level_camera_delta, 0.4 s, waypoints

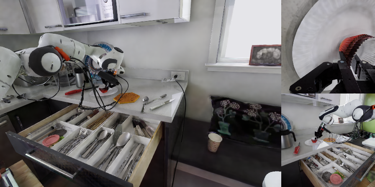R -290 368 1033, -42 86 30, -85 -49 21, 17. Camera 412, -2 39 92, 100 6 0

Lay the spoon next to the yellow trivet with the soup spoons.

R500504500499500498512
